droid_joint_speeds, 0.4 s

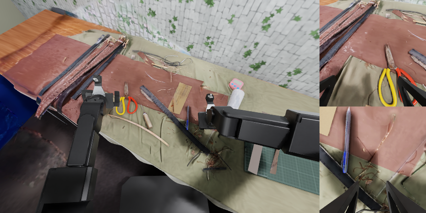R joints -36 36 82 -99 -77 -62 40, 466 -181 75, 22 0 -97, -1 -100 0, 44. L joints 5 -8 1 86 0 0 -35, 598 270 135, 82 9 -56, 2 -99 -13, 99. Torso joints 0. Base. Camera 216 25 665, 50 0 -86, -2 -100 0

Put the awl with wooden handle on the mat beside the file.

[-0.06, -0.27, 0.14, 0.10, 0.10, -0.03, -0.01, 0.56, 0.00, 0.00, 0.00, 0.00, 0.00, 0.00, 0.00, 0.01, 0.000, 0.000, 0.000, 0.000]
